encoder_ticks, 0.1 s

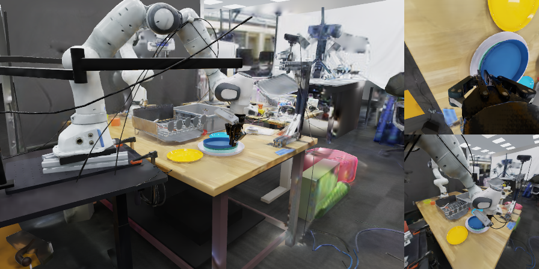R joints -26 47 10 -102 7 145 -26, 611 -147 60, 0 20 -98, -2 98 20, 16. Camera -220 -1120 476, 53 80 -28, 83 -56 0
1753,2585,2165,888,2127,3693,1752,16

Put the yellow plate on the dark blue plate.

1710,2505,2186,837,2145,3638,1716,16
